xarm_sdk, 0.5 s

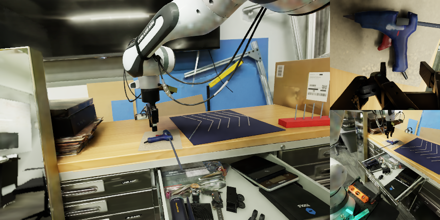R 714 201 71, 0 0 -100, -100 7 0, 51. Camera 73 357 298, 92 -31 -23, -33 -94 -7
arm.set_servo_cartesian([714.2, 200.8, 71.2, 180.0, -0.1, -94.0])
arm.set_gripper_position(515)

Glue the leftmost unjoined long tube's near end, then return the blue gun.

arm.set_servo_cartesian([712.3, 202.6, 27.1, 179.8, 0.0, -94.1])
arm.set_gripper_position(507)
